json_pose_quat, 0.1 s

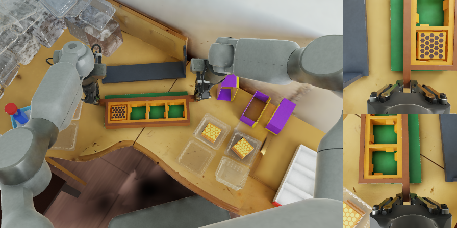R 559 -194 27, 5 20 -98, 98 -19 1, 14. L 629 148 26, -1 -4 -100, -98 20 0, 14. Camera 115 8 1083, 36 -9 -93, -25 -97 0
{"right": {"position": [0.559, -0.194, 0.027], "rotation": [0.064, -0.768, -0.632, -0.083], "gripper": 0.014}, "left": {"position": [0.629, 0.148, 0.026], "rotation": [0.015, 0.632, -0.775, 0.011], "gripper": 0.014}}

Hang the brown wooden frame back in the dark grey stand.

{"right": {"gripper": 0.000}, "left": {"gripper": 0.000}}
